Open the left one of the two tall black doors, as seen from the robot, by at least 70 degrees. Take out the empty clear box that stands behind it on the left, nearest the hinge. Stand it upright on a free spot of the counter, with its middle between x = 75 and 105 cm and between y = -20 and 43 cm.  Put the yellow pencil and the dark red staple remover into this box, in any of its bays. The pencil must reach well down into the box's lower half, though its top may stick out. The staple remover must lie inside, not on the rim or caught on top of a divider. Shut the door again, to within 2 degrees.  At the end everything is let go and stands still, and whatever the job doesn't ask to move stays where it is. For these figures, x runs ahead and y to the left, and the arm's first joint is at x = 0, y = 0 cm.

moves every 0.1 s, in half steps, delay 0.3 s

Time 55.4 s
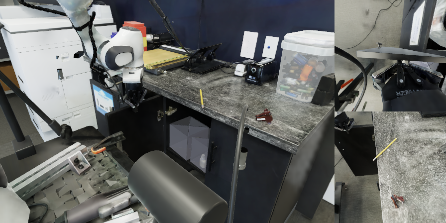C528 R463618470495599512567494574000e425474388

R492512534502510501500
R494514529502508499500
R499516523502506499500
R502518520
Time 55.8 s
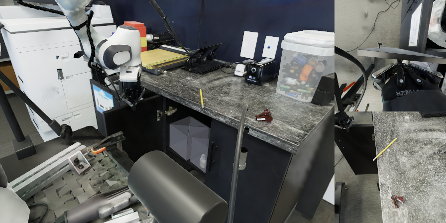C528 R461617472495599514569494572000e424474388

R504518520
R504518520
R506518519
R505514515
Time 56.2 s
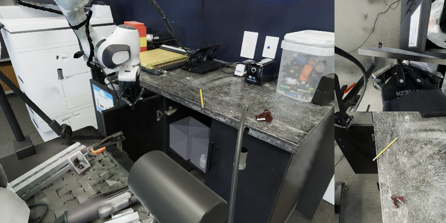C528 R460617473494599514570494571000e423475388

R503510511
R502504506
hold
R499496498
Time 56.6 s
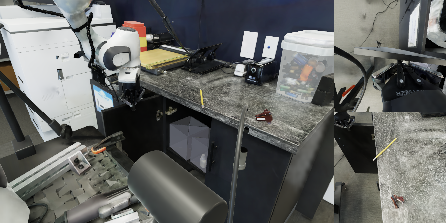C528 R460619475495599514572493570000e423477389

R499494498
R499494496
R499494496
R499494496
